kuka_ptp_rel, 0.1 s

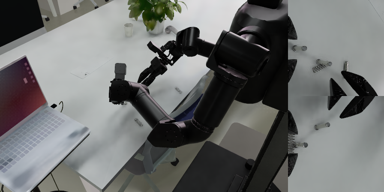R joints -18 -9 30 -104 8 60 34, 501 21 80, 46 55 -70, 77 -64 0, 33. L joints -14 28 -15 -99 -9 41 -58, 505 149 80, 36 -61 -70, -87 -50 0, 33. Camera -136 901 945, 43 -62 -66, -82 -57 0

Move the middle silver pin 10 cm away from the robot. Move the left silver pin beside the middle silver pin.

R: PTP_REL {A1 -1.52, A2 -0.39, A3 1.36, A4 2.92, A5 -3.69, A6 -1.72, A7 -2.98}
R: GRIP(32.1)
L: PTP_REL {A1 -0.85, A2 -0.97, A3 -0.80, A4 2.24, A5 -0.32, A6 -1.12, A7 0.72}
L: GRIP(32.4)
